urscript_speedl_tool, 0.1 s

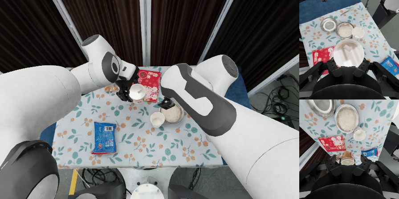R 60 642 296, -47 87 14, -28 0 -96, 85. L -69 721 342, 39 91 -17, -39 0 -92, 77. Camera 878, 1 92 39, 100 -1 0

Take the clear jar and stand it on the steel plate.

speedl(in_tool([-0.048, -0.034, 0.040, 0.03, -0.15, 0.06]), a=5) # right
rq_move(0) # right
speedl(in_tool([0.071, -0.035, 0.003, 0.04, -0.01, -0.09]), a=5) # left
rq_move(144) # left
